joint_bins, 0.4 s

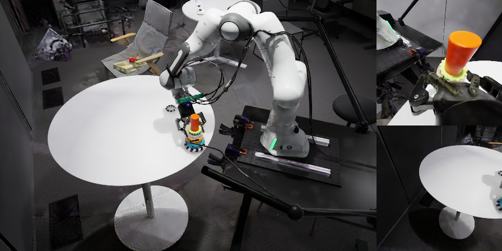R joints -6 33 -1 -122 36 104 16, 372 92 83, -56 63 -54, 75 66 -1, 84. Camera 82 1045 1045, 24 -70 -67, -95 -32 0

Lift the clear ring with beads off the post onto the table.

129 107 125 122 125 114 135 186
